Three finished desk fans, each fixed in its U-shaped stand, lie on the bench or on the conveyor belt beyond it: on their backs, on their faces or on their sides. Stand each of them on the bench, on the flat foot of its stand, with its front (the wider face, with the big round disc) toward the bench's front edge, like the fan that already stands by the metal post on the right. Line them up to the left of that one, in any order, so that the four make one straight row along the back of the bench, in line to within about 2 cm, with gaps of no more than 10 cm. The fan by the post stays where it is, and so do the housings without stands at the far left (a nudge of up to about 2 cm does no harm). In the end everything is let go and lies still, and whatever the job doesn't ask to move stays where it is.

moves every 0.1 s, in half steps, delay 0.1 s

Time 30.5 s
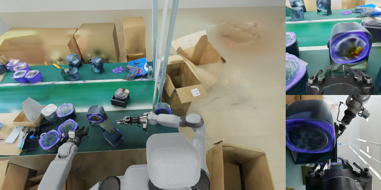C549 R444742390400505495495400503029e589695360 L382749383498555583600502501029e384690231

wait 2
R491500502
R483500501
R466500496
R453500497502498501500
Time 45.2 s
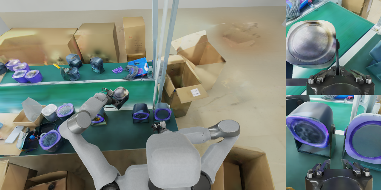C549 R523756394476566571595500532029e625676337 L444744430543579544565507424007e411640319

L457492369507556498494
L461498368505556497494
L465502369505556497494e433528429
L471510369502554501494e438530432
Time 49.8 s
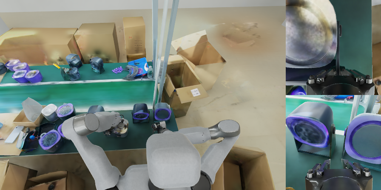C549 R523756394476566571595500532029e625676337 L422766371466594504488500401007e431623316

L501468502500500500494
L502460509
L499460510
L499472510
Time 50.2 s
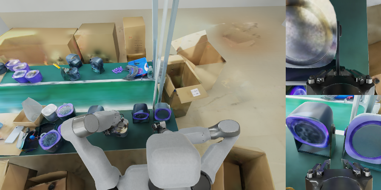C549 R523756394476566571595500532029e625676337 L423761371466594503488499401007e432621314

L499486510
L500492508
L500494508
L500494508
L500494508
L500494506
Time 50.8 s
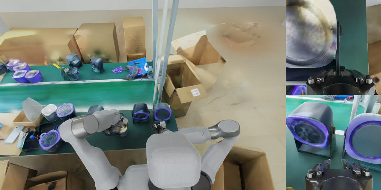C549 R523756394476566571595500532029e625676337 L423759371466594504488500401007e432620312

L501496504
hold
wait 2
L502488501503500497494
L502478499504500495494
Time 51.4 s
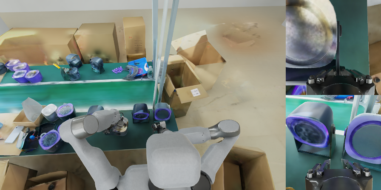C549 R523756394476566571595500532029e625676337 L423758372466594505488501401007e430619309

L506470495514498481494
L510470493523494469494
L516472494536488456494
L528478498544486448494
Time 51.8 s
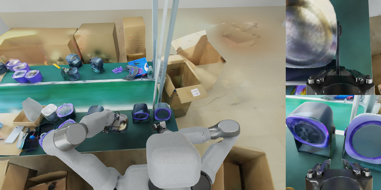C549 R523756394476566571595500532029e625676337 L425752373485597521493520402007e417621292

L535486502547484445494
L544492506545484444494e377604363
L552498513545482444494e395618387
L562500524548482443494
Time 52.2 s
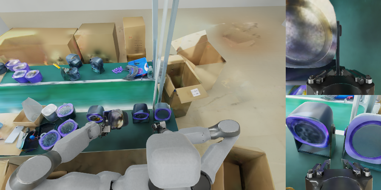C549 R523756394476566571595500532029e625676337 L432749376516583553519551416007e394637268

L570510531543480444494
L574518538538478442494
L578526547529476442494
L575532557523472442494
